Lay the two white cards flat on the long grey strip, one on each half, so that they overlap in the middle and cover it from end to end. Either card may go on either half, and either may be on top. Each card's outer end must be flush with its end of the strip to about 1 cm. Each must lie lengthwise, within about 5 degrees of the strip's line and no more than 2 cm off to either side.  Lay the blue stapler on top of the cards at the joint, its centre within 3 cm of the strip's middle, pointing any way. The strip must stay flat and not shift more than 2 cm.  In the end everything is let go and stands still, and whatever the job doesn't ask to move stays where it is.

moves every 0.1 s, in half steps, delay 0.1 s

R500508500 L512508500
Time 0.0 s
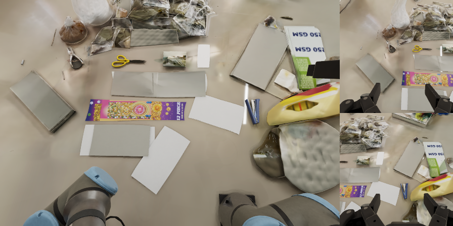C575 R580573291502587549600499498087 L394572295499588548600501501088

R500514500498502501500 L523514503497502499500
R497534499494504501500 L554534505494504501500
R496548500490506503500 L576548507491506501500
R496570500488506503494 L607572509488508500494
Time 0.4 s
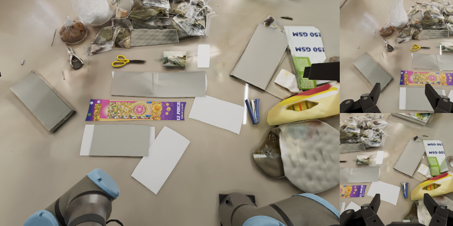C575 R579576291502588547600500496087 L400575295500589546600501499088

R496580500487508505494 L621580512486510499494
R496586500486508504492 L634588514485510502492
R496588500486510504500 L634588512485510502500
R494586501486508504494 L634588512487510501494
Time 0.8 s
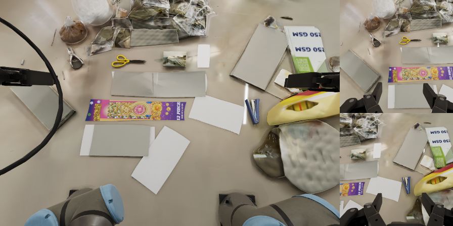C575 R578591291502592539600502491080 L422590297502592538600501493080

R493588500487508505500 L634588512486510499500
R495586499487508505494 L635588513486510499494
R495586499486510504500 L634590512484510500500
R496586500484510505494 L634590512485510502494
